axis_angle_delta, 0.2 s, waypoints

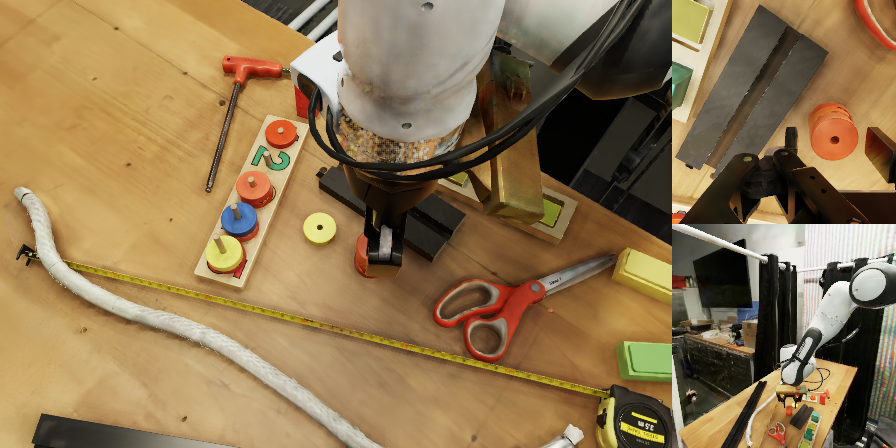R 568 32 57, -1 0 -100, 73 68 -1, 49. Camera 766 185 555, -31 -34 -89, -74 68 0

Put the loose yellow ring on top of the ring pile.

position: 0.9 -1.2 2.6; rotation: 0.42 -0.88 0.20 0.7; gripper: 4.9
